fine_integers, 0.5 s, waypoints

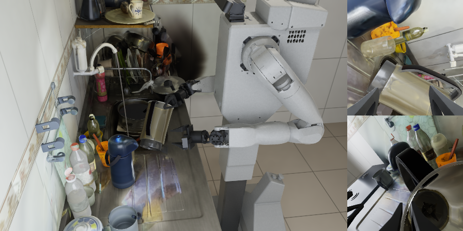R 391 -77 259, 73 67 -12, 54 -67 -50, 10. L 369 140 230, 90 -38 -23, 5 -41 91, 59. Camera 491 1336 1174, -9 -82 -56, -99 10 0
39145,-7705,25908,-18837,-2004,-13518,998,36894,13983,23028,17844,7565,10662,5909

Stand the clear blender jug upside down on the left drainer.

34808,-4124,25620,-16115,-905,-14354,24,35340,12712,24011,16120,8602,9357,5157
